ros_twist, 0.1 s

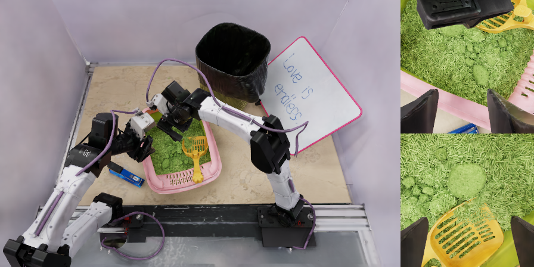R 306 83 124, 22 41 -88, 91 -41 3, 78. L 209 178 191, 52 -60 -61, -75 -66 0, 51. Camera -163 1 946, 48 0 -88, 0 -100 0

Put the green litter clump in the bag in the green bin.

right_twist: {linear: {x: 0.002, y: 0.008, z: -0.026}, angular: {x: 0.02, y: 0.03, z: 0.05}}
right_gripper: {position: 0.077}
left_twist: {linear: {x: 0.000, y: 0.000, z: 0.000}, angular: {x: 0.00, y: 0.00, z: 0.00}}
left_gripper: {position: 0.050}
